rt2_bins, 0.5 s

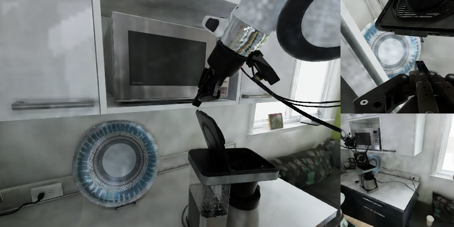R 557 236 544, 62 4 -79, -70 50 -52, 0. Camera 215 536 603, 83 -51 -21, -52 -85 2

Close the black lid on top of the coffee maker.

0 119 133 82 128 128 127 255
